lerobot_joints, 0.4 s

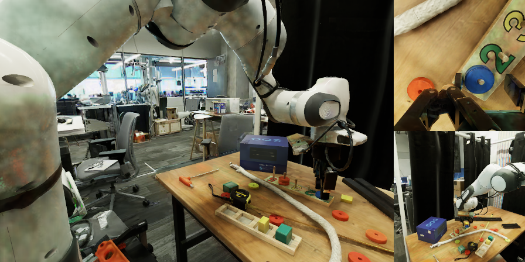R joints 3 47 -17 -90 16 136 38, 691 -134 30, 1 0 -100, 85 52 1, 52. Camera 34 -300 355, 64 74 -21, 75 -66 -3
{"j1.pos": 2.9, "j2.pos": 47.1, "j3.pos": -16.6, "j4.pos": -89.7, "j5.pos": 16.0, "j6.pos": 135.6, "j7.pos": 37.9, "grip.pos": 63}

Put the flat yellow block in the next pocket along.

{"j1.pos": 0.8, "j2.pos": 50.9, "j3.pos": -19.0, "j4.pos": -77.3, "j5.pos": 17.0, "j6.pos": 125.5, "j7.pos": 49.2, "grip.pos": 57}
